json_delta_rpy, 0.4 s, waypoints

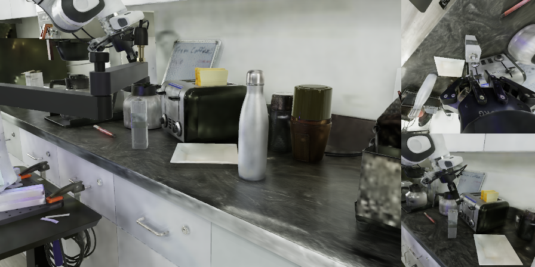R 430 -163 204, 36 -20 -91, 58 81 5, 37. Camera -230 -1085 332, 67 69 -25, 72 -70 0

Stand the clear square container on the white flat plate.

{"arm": {"position": {"x": -22.8, "y": 6.9, "z": -13.3}, "rotation": {"roll": -0.1, "pitch": 4.9, "yaw": -4.8}, "grip": 0.41}}
